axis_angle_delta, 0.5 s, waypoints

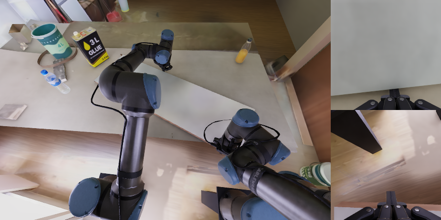R 248 -257 23, -20 1 -98, 43 90 -8, 0. L 839 124 17, 8 16 -98, 43 88 18, 1. Camera 72 -6 758, 49 9 -87, 10 -99 -5

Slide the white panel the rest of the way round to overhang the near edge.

right position: 0.3 -2.5 0.1; rotation: 0.06 -0.08 1.00 3.9; gripper: 0.0
left position: -2.5 2.2 0.3; rotation: -0.75 0.35 0.56 7.7; gripper: 0.0
